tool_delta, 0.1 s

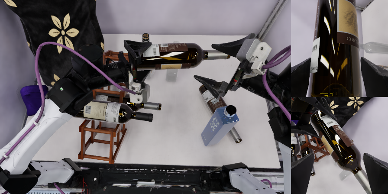R 142 468 333, -84 -1 54, 51 -33 79, 84. L -3 547 405, 92 16 36, -1 92 -38, 74. Camera 981, -2 89 45, 100 2 0

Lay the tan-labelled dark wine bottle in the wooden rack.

R460494502517481487500 L508478495492508513459
